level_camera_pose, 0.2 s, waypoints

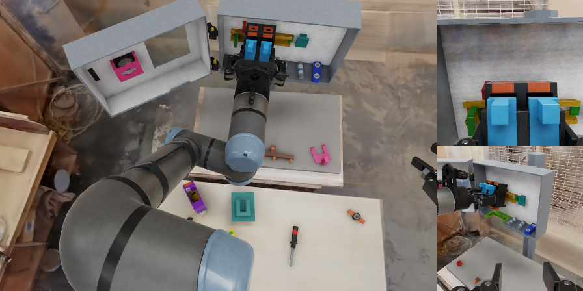R 371 554 182, -48 41 77, 85 0 53, 47. L 77 633 488, 15 19 97, 99 1 -15, 74. Camera 1769, -3 94 35, 100 3 0
R593639296452541577585500553047 L519658372515519597599501485074

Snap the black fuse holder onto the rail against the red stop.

R593639296451541577585501553047 L519659372515511598599500485033
